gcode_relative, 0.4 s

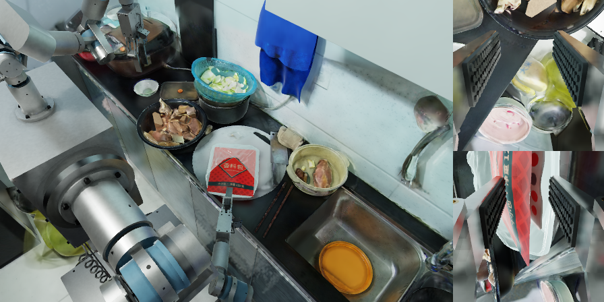R 371 -148 41, 70 63 -33, -24 -22 -95, 35. L 401 379 297, 0 0 -100, -84 -54 0, 42. Camera -21 -562 979, 43 47 -77, 74 -67 1

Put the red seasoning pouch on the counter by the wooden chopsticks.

T1 G91 G1 X4.8 Y4.8 Z-0.6 A-0.1 B0.3 C-0.4 S0.0
T2 G91 G1 X0.0 Y0.0 Z0.0 A0.0 B0.0 C0.0 S43.6
